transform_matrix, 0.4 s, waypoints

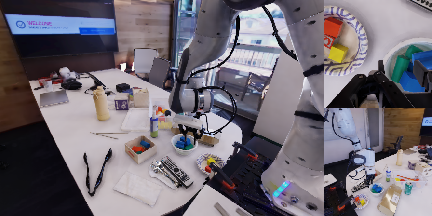R 417 -34 117, -5 1 -100, 95 30 -5, 48. Camera 33 536 657, 65 -61 -46, -67 -74 2
matrix: -0.297 0.953 -0.054 0.417 0.955 0.298 0.013 -0.034 0.028 -0.048 -0.998 0.117; gripper: 0.048

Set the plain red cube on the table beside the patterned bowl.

matrix: 0.013 0.992 -0.128 0.315 0.997 -0.003 0.077 -0.032 0.076 -0.128 -0.989 0.115
